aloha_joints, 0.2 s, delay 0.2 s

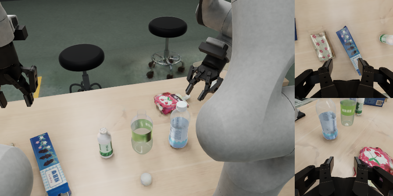R joints -3 31 -22 -115 34 94 147, 415 -313 84, -43 65 -63, 83 55 1, 42. L joints -12 -45 5 -166 4 121 -46, 295 216 244, 1 0 -100, -15 -99 0, 52. Camera -247 22 629, 76 -19 -62, -24 -97 0
[-0.202, -0.785, 0.094, -2.891, 0.077, 2.110, -0.808, 0.61, -0.044, 0.545, -0.382, -2.014, 0.598, 1.638, 2.557, 0.50]

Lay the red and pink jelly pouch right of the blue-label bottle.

[-0.202, -0.785, 0.094, -2.891, 0.077, 2.111, -0.808, 0.61, 0.129, 0.285, -0.426, -2.337, 0.689, 2.346, 2.653, 0.50]
